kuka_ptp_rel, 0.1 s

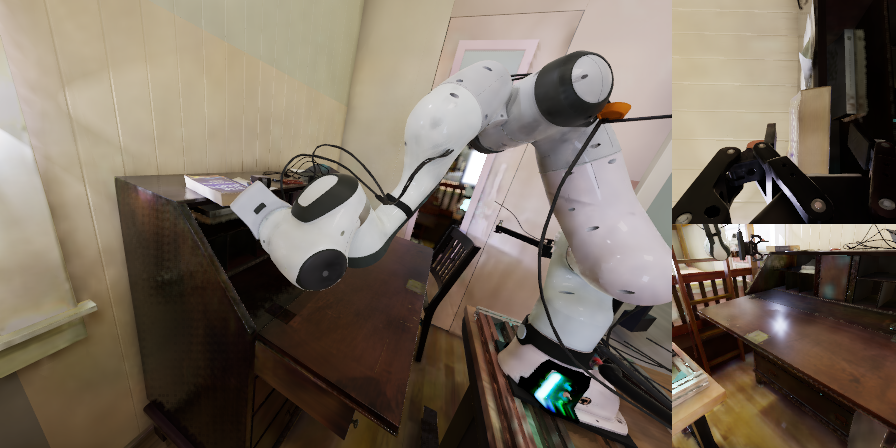R joints -6 32 40 -110 -124 96 42, 736 169 264, 84 -54 0, -1 -3 -100, 66. Camera 356 589 419, 32 -89 -33, -91 -39 16

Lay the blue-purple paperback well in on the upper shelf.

PTP_REL {A1 0.02, A2 0.25, A3 -0.18, A4 0.31, A5 -0.21, A6 0.01, A7 0.02}
GRIP(65.7)
